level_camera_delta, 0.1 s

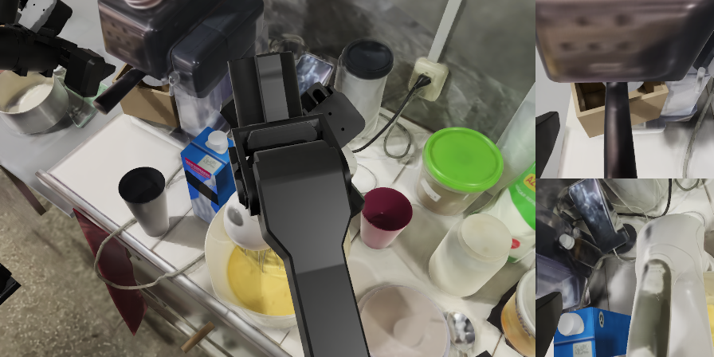R 39 450 356, 17 69 71, 64 47 -61, 86. L -290 499 580, 44 64 63, 82 1 -57, 86. Camera 789, 0 82 57, 100 0 0

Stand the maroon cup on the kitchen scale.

R589516483494534521501 L500500500500500500500
